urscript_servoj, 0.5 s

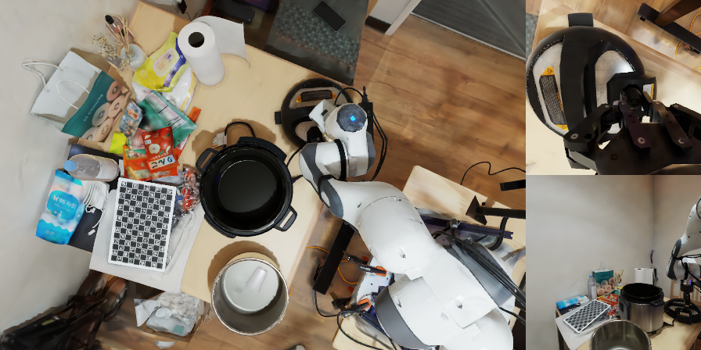R joints 3 33 -35 -126 34 149 -83, 443 -315 95, -2 -3 -100, -44 90 -1, 27. Camera 576 -73 1238, 1 -3 -100, -91 -41 0
servoj([0.0576, 0.5699, -0.6134, -2.1960, 0.5988, 2.5994, -1.4489])
rq_move(176)

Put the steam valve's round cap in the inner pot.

servoj([0.3611, 0.0835, -0.9214, -2.2496, 0.1038, 2.3039, -1.0430])
rq_move(255)
